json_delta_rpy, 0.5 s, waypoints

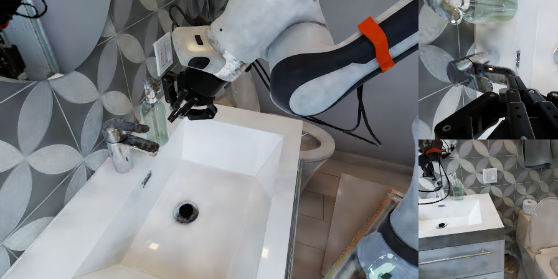R 457 264 310, 50 29 -82, -70 -42 -58, 0. Camera 58 501 644, 58 -48 -66, -64 -77 0

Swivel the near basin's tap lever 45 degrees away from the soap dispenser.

{"arm": {"position": {"x": -3.1, "y": -0.9, "z": -3.2}, "rotation": {"roll": 0.0, "pitch": 0.4, "yaw": -0.1}, "grip": 0.00}}
